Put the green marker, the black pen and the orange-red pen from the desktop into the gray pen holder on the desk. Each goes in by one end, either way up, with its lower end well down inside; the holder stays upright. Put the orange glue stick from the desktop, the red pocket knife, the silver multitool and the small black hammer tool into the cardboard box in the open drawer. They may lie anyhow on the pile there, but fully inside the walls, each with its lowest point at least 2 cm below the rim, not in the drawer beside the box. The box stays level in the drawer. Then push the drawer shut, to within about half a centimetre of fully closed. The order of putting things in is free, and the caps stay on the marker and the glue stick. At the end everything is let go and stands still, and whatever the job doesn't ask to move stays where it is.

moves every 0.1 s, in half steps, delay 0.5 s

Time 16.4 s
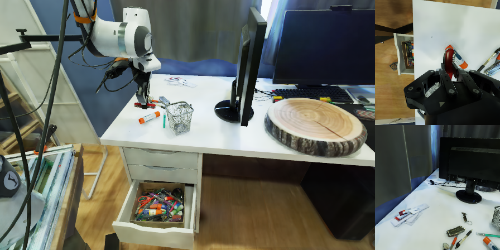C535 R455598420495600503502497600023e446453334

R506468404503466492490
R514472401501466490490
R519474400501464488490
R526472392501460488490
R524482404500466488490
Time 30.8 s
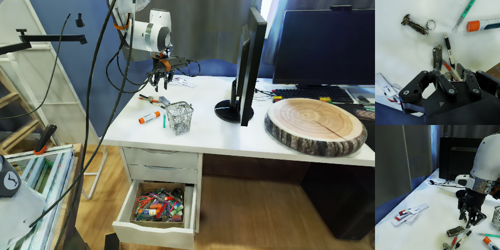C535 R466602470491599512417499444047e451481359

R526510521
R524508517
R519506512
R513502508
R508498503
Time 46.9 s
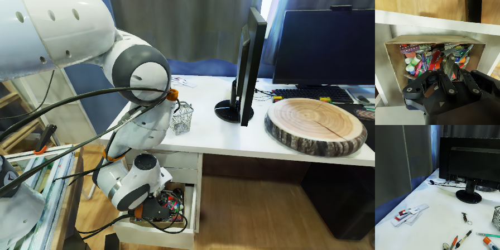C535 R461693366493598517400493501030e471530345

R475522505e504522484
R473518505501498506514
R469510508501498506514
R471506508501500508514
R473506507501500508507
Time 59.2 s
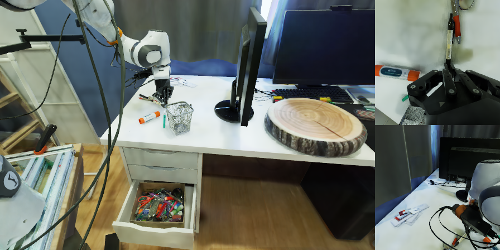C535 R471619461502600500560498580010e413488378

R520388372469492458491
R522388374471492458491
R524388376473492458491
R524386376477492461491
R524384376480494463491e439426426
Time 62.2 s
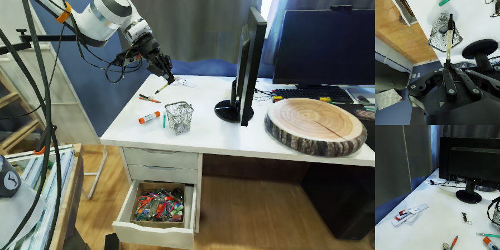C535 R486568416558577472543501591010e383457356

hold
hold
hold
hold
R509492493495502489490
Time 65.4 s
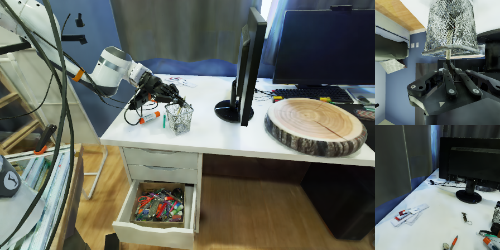C535 R496589412584536460542501591010e368496373

R502510500
R502508500e510494503
R502504500e510492503
hold
hold
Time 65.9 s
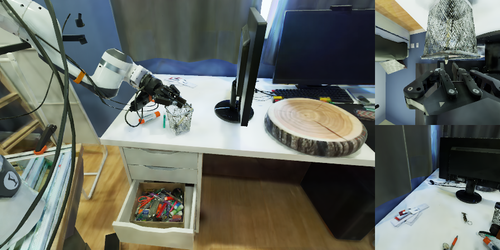C535 R496590412585536460542501591026e368498374

R498498500
R496498500
R496496500
R496496498
R498496498
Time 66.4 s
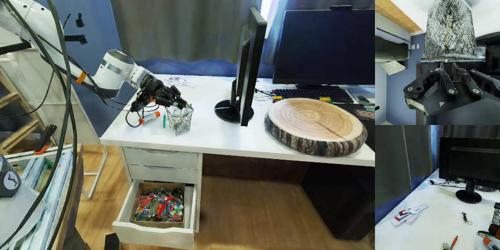C535 R497592412584537460543500590026e369498374

R498496498
R498496498
R499498496
R499498494
R499500494
R499500494
R499500496
hold
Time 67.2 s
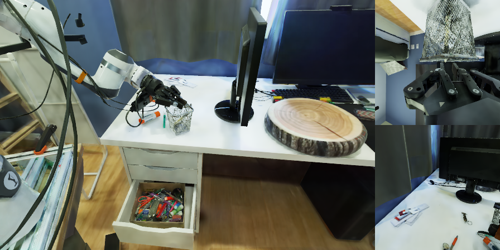C535 R497591413584537460543500591026e369498374

hold
hold
hold
R485474506
R468448514
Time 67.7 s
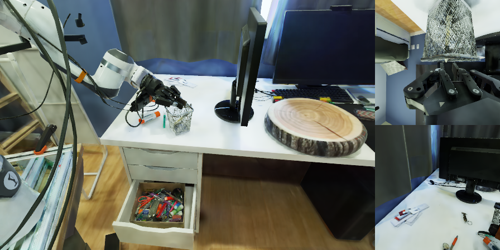C535 R497591412584537460543500590026e370496374

R451440536505498509500
R438438557510498517500
R440448557509496521500
R448474562512496534500
R455500569513496542500
R459522573516498548500
R460540582520498553500
R461546588521496555500
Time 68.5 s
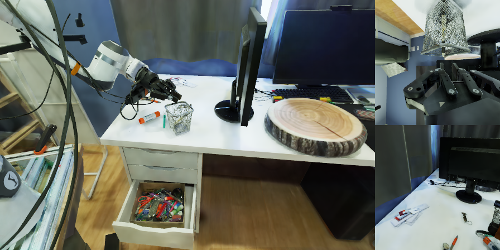C535 R491586417583541461543499590026e369490372

R460548592523494557500
R460550594523492557500
R458550594523492555500
R456552591523492555500
R457554589524492553500
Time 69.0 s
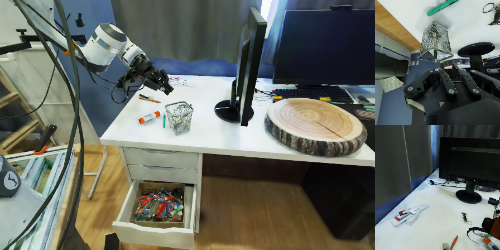C535 R482585429571562467543499591026e377478369

R457558587522492553500
R457562587522492553500
R457566585522492553500
R457570585520492553500
R458572579517492544500
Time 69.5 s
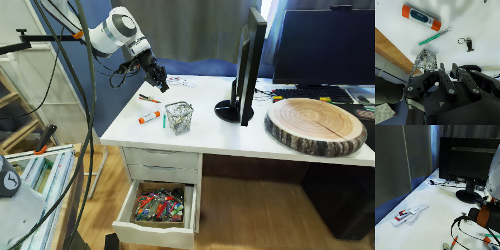C535 R475590444547586479541500591026e392472370

R459574571511494538500
R462578560506494529500e546572534
R464584550501494524500
R472582533500496518500
R477582525496496514500
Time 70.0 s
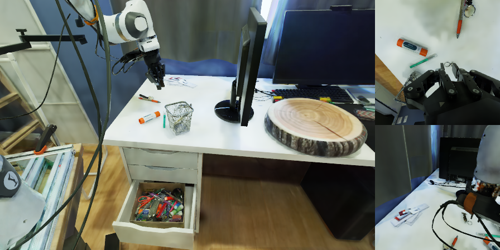C535 R468594460518598494539498592026e407472371

R480580518497496510500
R478578515495496507500
R476578513495498507500
R476576511495498507500
R479576509495500507500
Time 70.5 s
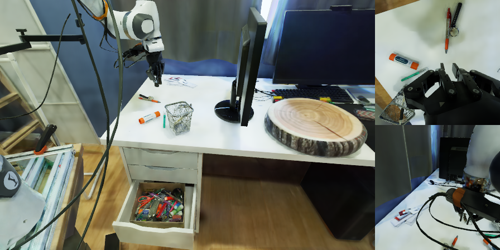C535 R463596471504600501538497593026e415476373

R479576509495500507500
R481576506495500507500
R482574500495500507500
R485572494495502507500
R485570492495502507500
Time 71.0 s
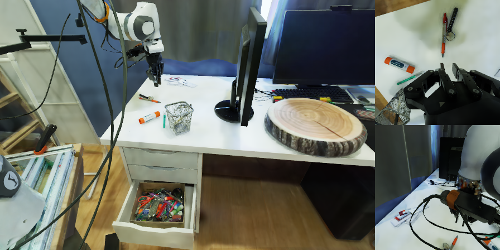C535 R462597475504600502536497593026e415480375

R485568490495502507500
R483568490493502507500
R487566490493500505500
R491556491496498503500
R497538494
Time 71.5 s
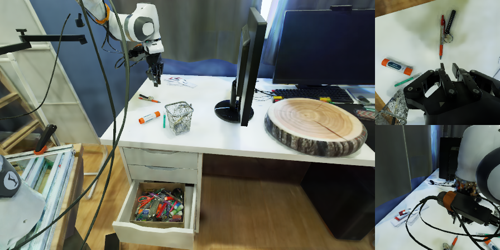C535 R461598477503600502536497593026e416483376

R500518496
hold
R504490500
R504488499
R505492495
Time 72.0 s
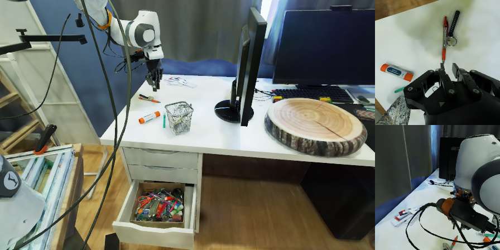C535 R459606476500600500537500593026e416486377

R503494492
R499496494
R497496494
R497496494
R497498494
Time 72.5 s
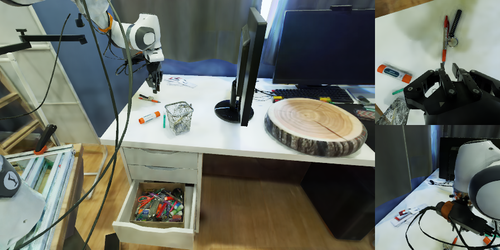C535 R459607477500600500536500593026e416489378

R495498493
R497500494
R496500498
R496500500
R496500501
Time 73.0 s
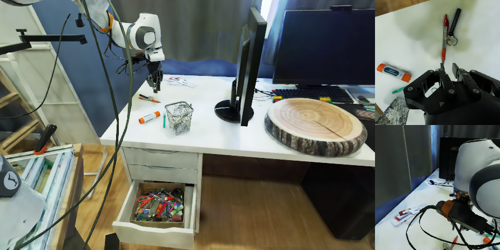C535 R459607477500600500536500593026e416488378

hold
hold
hold
R504502502
R504502502
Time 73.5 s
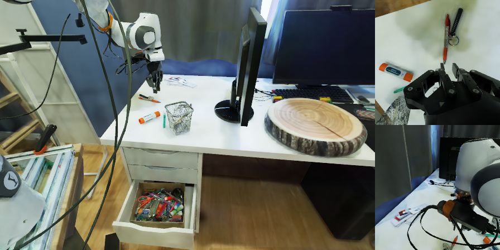C535 R459607476500600500536500593026e416487378

R496514503
R489526507
R483542508
R478558511500502500500
R484564512
R490566513
R498560516
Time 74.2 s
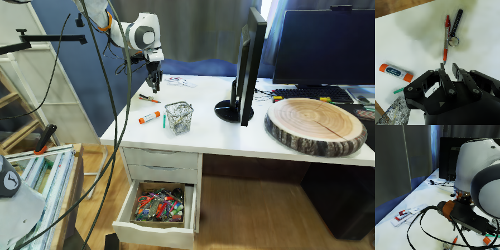C535 R459607476500600500536500593026e415487378

R502552518
R503544521
R503538523
R501532522
R501528520
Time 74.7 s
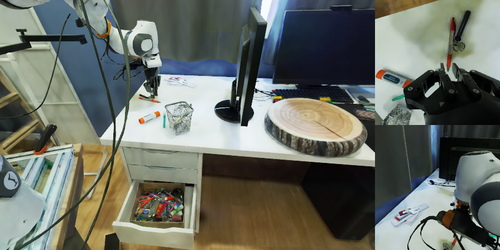C535 R455614475500600499535501593026e415490379

R501524520
R503522521502506500500
R502522518502506500500
R502524516
R502524516
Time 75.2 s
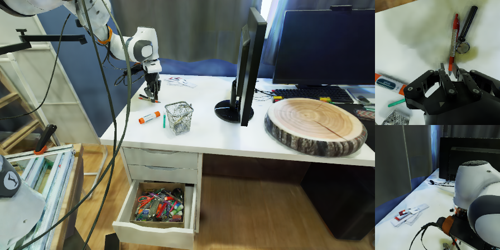C535 R455620474500600499535501594026e415494380

R502524514
R502522516500506500475
R502518518502506500475
R502516518502504500479
R502514518502504502488
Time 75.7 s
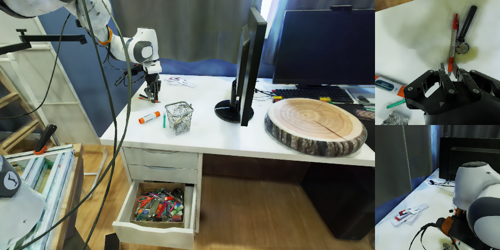C535 R455621475500600499536500593026e415495380

R502514516502504502491
R502514512500502502491
R500500500500500500491
R500500500
hold
